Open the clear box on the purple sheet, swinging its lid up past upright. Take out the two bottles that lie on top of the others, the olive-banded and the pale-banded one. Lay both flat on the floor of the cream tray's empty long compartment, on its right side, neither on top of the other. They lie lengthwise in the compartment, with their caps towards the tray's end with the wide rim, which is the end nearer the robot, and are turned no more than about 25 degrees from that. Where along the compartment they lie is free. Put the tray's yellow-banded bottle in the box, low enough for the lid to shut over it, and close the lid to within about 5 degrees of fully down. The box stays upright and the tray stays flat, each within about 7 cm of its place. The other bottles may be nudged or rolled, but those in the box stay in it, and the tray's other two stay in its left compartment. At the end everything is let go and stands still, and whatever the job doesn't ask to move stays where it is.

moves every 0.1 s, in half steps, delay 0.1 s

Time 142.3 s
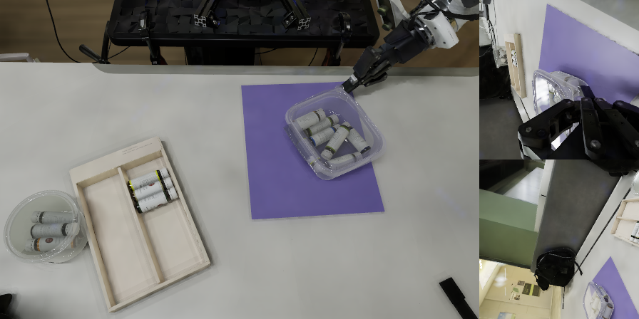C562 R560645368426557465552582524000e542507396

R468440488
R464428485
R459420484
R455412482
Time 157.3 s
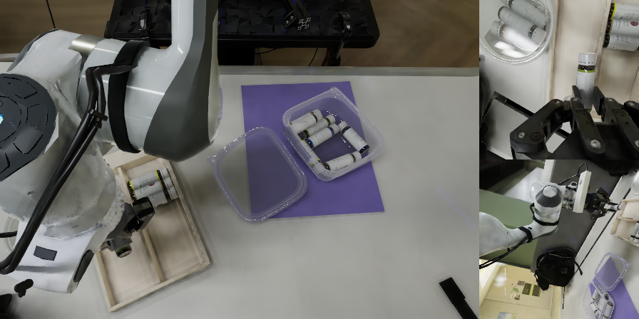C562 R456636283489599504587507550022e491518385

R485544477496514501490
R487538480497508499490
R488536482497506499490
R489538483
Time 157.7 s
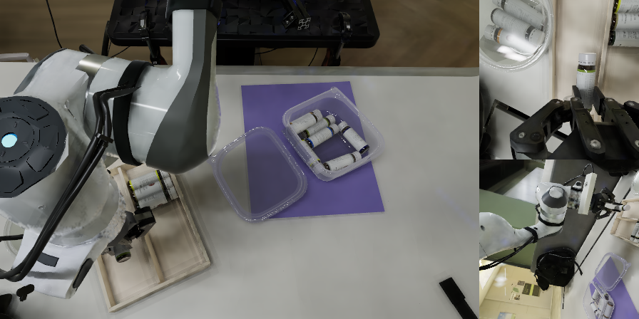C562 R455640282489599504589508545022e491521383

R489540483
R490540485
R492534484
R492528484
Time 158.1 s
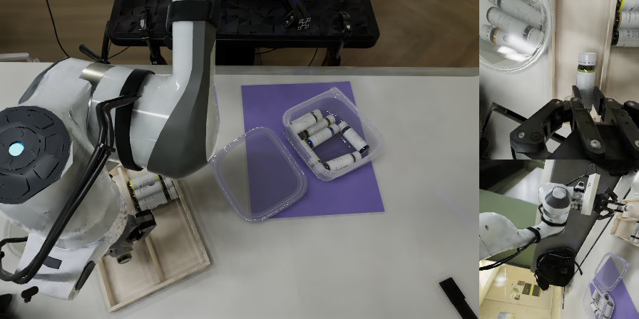C562 R455643282489599504589508544022e490523382

R492522484
R492518484
R492518484
R493518486
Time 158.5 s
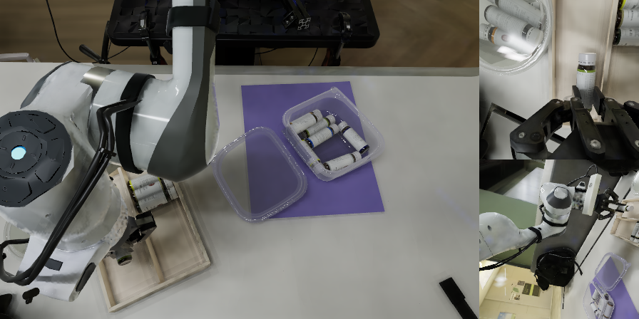C562 R454644282489599503590508544022e490524382

R493516490
R497510495
hold
R500496500
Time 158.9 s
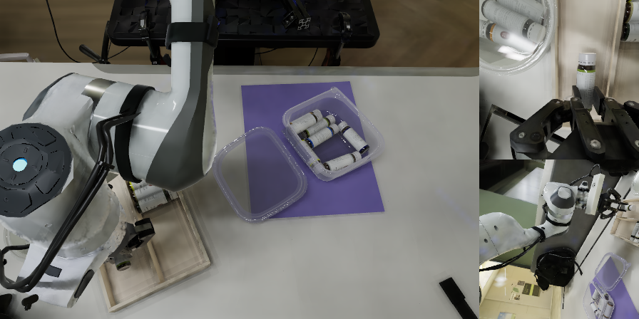C562 R453647280489599503590509543022e490527381

R501492502
R502494503
R502496506
R502496506
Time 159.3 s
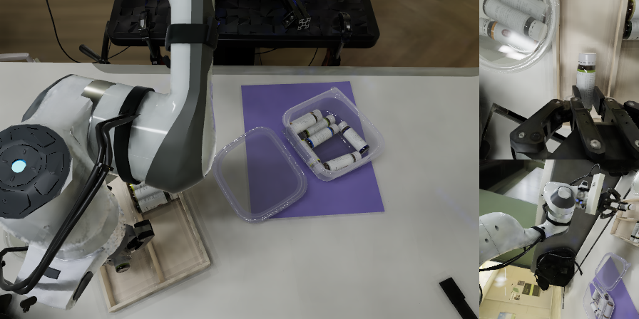C562 R453647279489599502590509543022e490527380

R502496506
R502496506
R502496506
R502496506
R498516508499500498490
R496538512496500498490
R493548512
R493556507
R492544503
R493532497
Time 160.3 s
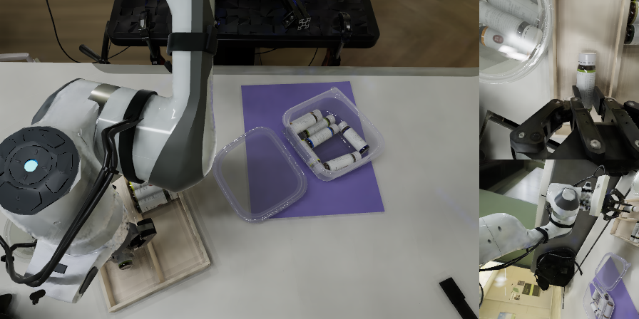C562 R453651281489599502590509542022e490528380

R494520494
R496512493
R496510493496498498514
R496510493496498498510
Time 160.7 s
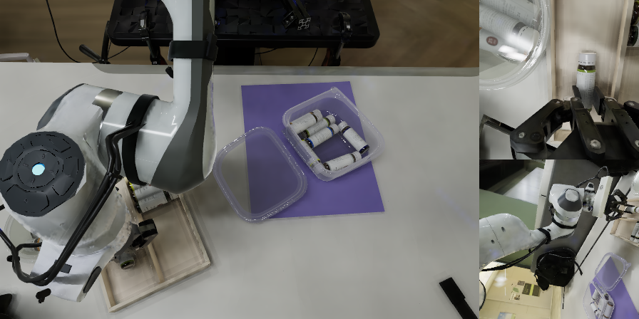C562 R453653282489599502590509542022e490529380

R497510495498498497510
R498510497
R502508496
R503506493
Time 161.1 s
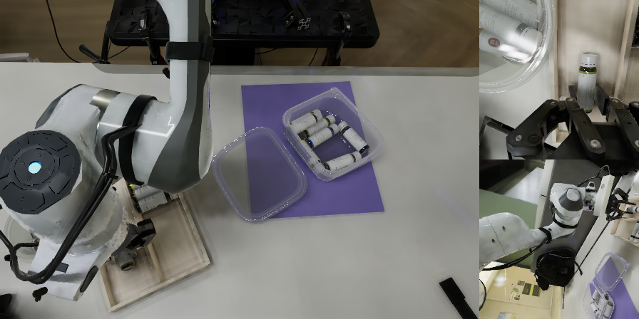C562 R452654282490599501590509542032e489529380

R503502493
R501500494
R499498496
hold
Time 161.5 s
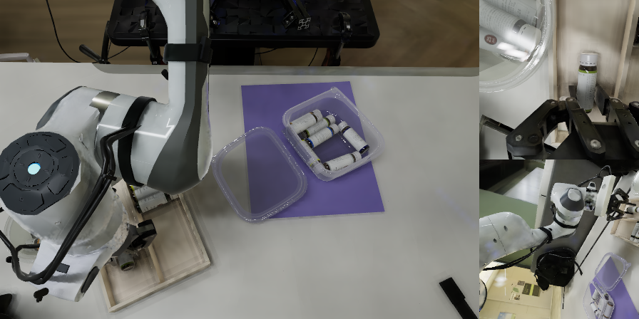C562 R452654281491600500590508543032e488530380

hold
R503474501
R506450501
R513404506503510501500
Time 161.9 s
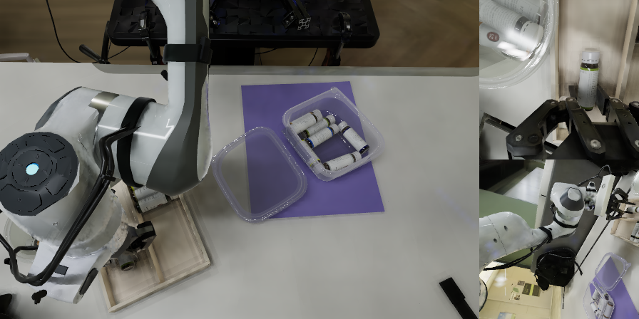C562 R452654280491600500590509543032e488530380

R520364513503520501500
R552354543504534499500
R582360571504546499500
R576406577507538500500
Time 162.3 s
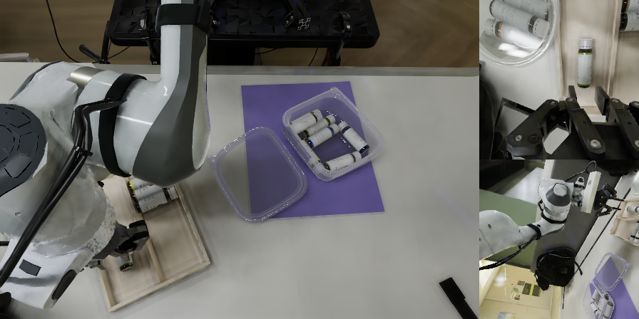C562 R454639277492600499593508535032e490523382

R577446593508536502500
R571476602508534502500
R572492606507538503500
R558494589505532504500
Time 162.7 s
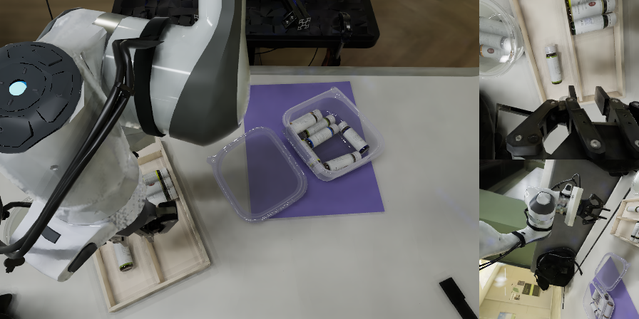C562 R466631284494600502598506520032e496512387

R560488588502532503500
R564484587501534504500
R570482593501536504500
R559482586501530504500
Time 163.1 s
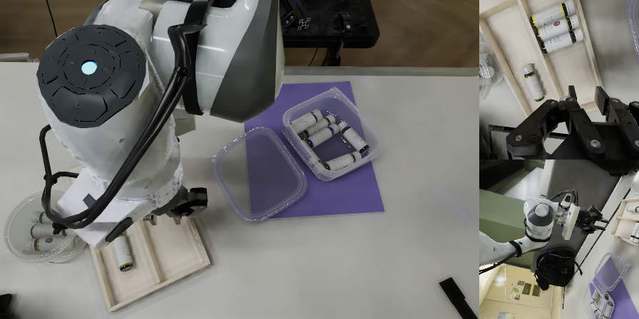C562 R476632292494600505600505506032e500506390

R562480588501530504500
R564480590499534503500
R569482594499538503500
R558482584499532503500
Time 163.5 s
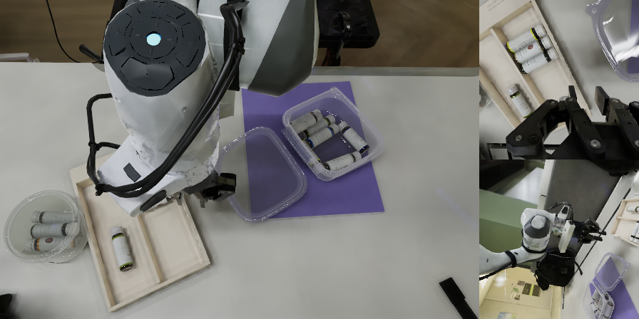C562 R486632300495600506600505493032e505501394

R559482586498532504500
R561482589498534504500
R569484594499536503500
R558484584499530503500
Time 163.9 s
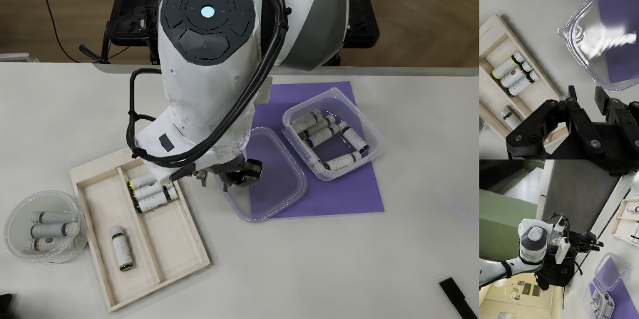C562 R495632308496600507598505479032e509496399

R559482586499530503500
R560482588498534504500
R566484593499536503500
R555484584499530503500
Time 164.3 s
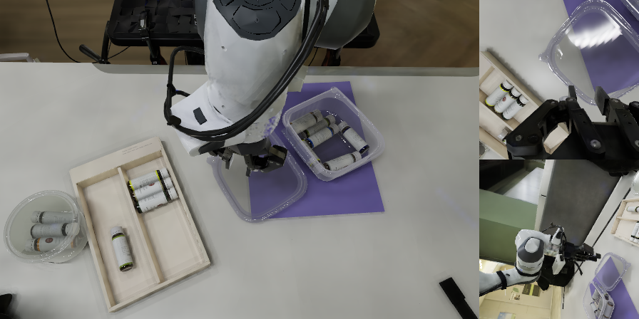C562 R505632315497600508594506466032e512492403

R559484586499532503500
R560484588497534502500
R566484593497538502500
R555484584497530502500
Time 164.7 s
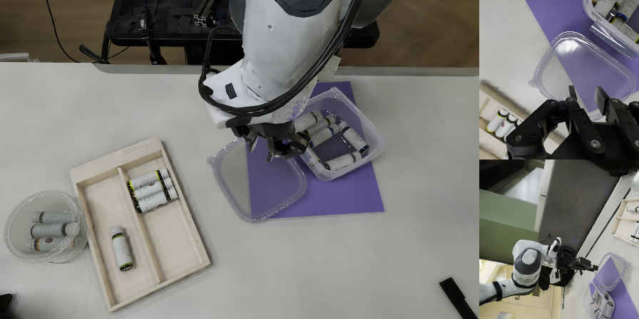C562 R515632323498600509588506453032e515489407

R556482585498530501500
R560482588498534501500
R565484592498536501500
R556486583498530501500
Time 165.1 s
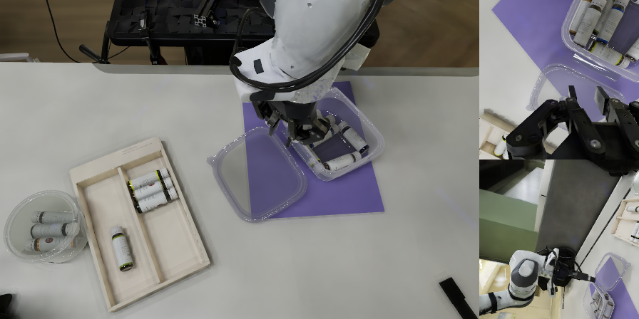C562 R524632331499600509581506442032e518487411

R553496580498530501500
R544502574497530502500
R539508570497530502500
R534508566497528499500
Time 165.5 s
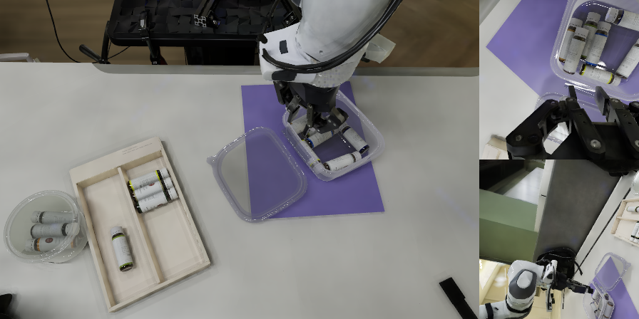C562 R533633338500600509573506432032e520485414

R528506561497524499500
R517498551498518501500
R509500542498520501500
R504502538498522501500
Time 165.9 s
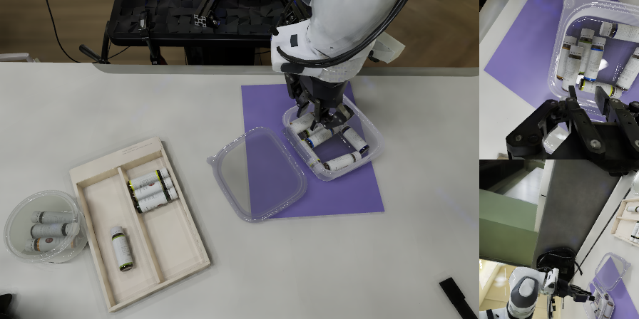C562 R537636342501600509567506426032e522485415

R501506535498522501500
R501510535498522501500
R503514534498524501500
R505518533498524501500
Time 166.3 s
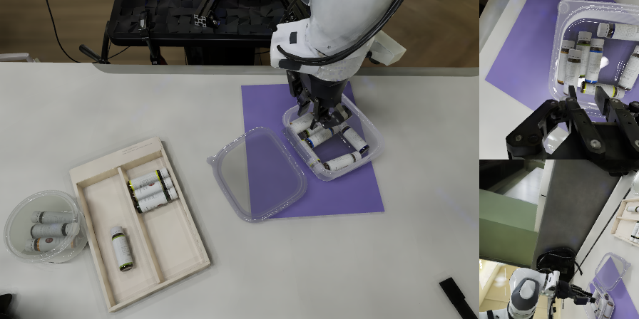C562 R537637343502600509560505420032e522485415

R504516531499518503500
R501514528499512503500
R500510526499510503500
R499506524499508503500
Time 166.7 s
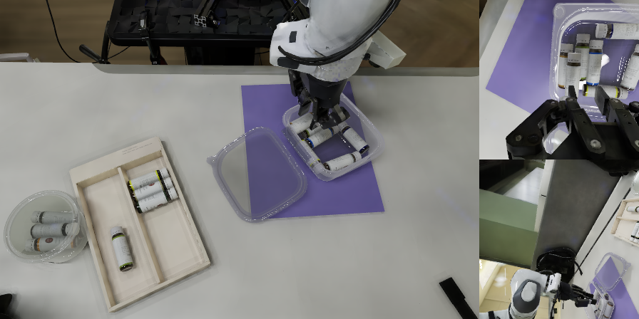C562 R538638344503600508556505417032e522486414

R499504524499508503500
R499504524499506503500
R498502523
R498500518
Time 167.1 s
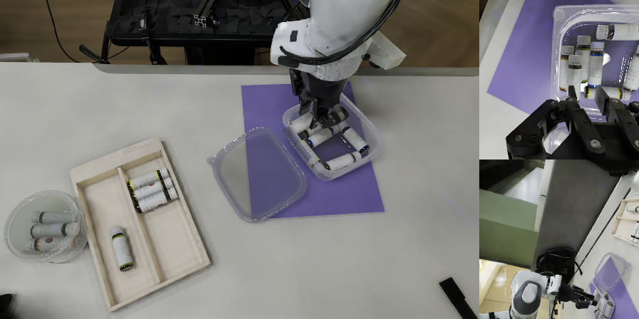C562 R538639345503600508554506416032e523486414

R495496510
R495492503
R496490501
R497488499
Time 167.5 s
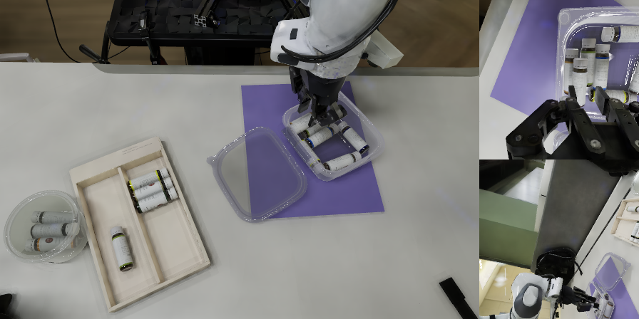C562 R538641347502600508553506415032e523486414

R500490500
R499492503
R501496504
R501500504
